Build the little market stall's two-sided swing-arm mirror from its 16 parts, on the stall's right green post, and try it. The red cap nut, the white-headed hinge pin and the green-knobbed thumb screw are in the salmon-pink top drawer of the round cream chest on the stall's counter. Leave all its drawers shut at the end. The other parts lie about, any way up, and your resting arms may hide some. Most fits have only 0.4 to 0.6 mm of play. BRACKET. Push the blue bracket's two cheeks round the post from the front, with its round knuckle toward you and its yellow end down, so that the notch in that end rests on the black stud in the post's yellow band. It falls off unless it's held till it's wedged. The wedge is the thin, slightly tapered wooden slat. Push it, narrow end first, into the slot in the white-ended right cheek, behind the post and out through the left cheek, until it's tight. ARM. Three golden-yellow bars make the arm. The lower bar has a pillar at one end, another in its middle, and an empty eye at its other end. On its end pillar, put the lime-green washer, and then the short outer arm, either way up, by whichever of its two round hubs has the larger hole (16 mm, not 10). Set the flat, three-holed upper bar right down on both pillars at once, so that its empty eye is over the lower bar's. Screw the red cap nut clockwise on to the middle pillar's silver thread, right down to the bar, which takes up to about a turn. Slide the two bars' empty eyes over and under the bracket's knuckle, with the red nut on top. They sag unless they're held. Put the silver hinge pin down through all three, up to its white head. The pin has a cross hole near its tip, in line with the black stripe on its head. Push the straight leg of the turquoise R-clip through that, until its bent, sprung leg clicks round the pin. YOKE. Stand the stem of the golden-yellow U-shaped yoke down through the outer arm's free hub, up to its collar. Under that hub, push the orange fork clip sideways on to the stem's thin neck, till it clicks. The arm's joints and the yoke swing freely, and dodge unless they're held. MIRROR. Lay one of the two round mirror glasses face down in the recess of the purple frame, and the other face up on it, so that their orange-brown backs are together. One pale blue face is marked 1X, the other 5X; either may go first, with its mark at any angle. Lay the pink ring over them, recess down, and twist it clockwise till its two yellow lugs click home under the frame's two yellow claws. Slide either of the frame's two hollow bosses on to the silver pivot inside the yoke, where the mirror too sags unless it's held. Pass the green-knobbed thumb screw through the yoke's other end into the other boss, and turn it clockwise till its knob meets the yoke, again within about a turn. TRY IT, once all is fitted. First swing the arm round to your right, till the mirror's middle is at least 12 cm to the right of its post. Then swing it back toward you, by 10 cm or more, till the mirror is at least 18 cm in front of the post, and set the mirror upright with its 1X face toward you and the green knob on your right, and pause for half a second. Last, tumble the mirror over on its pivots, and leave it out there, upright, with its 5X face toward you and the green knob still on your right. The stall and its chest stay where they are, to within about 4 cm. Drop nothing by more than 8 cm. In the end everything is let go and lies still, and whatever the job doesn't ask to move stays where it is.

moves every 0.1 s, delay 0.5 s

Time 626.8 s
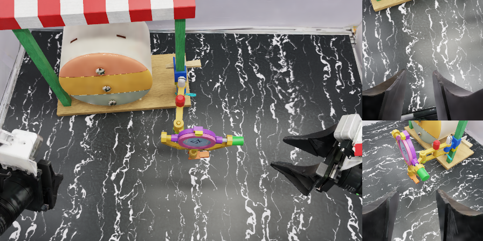C564 R548638305416513553554498584052 L437655299520556580597498477036

R501499503
R501497501
R500497501
R500497500
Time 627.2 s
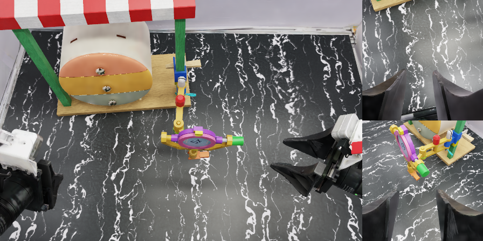C564 R548640305417515554555500584052 L437655299520556580597498477036

R499497500
R499497500
R499498500
hold
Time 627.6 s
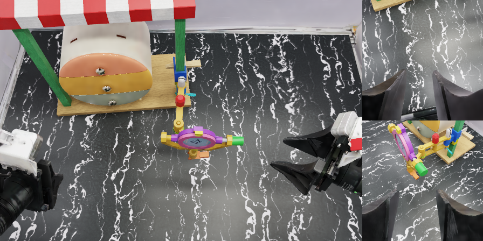C564 R549640306418515555555501583052 L437655299520556580597498477036

hold
hold
hold
hold
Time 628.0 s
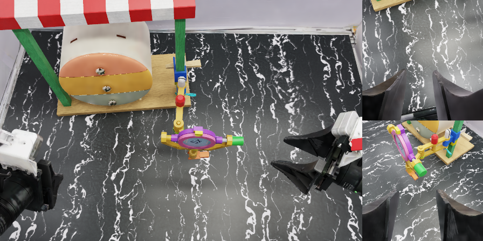C564 R549640306418515555555500583052 L437655299520556580597498477036

hold
hold
hold
hold
